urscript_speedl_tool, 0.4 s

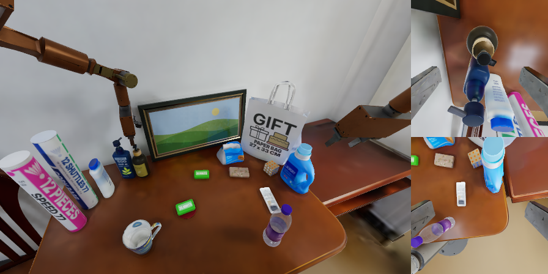R 446 354 427, -16 94 31, 98 13 13, 84. L -342 473 614, -8 100 -3, 39 0 -92, 71. Base. Camera 716, 0 61 79, 100 0 0

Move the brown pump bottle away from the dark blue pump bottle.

speedl(in_tool([0.000, 0.000, 0.000, 0.00, 0.00, 0.00]), a=5) # right
rq_move(1) # right
speedl(in_tool([0.002, 0.010, 0.037, -0.01, -0.01, 0.00]), a=5) # left
rq_move(42) # left
set_base([0.000, 0.000, 0.000])
